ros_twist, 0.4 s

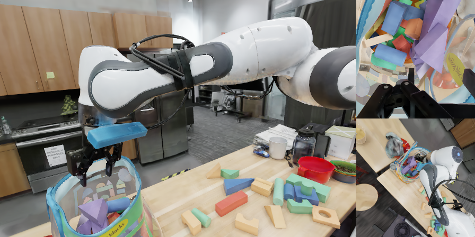R 535 592 308, 9 19 -98, -30 94 15, 68. Camera 59 635 585, 79 -55 -28, -59 -81 -7

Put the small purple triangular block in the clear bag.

twist: {linear: {x: -0.002, y: -0.001, z: 0.012}, angular: {x: 0.00, y: 0.00, z: 0.00}}
gripper: {position: 0.068}
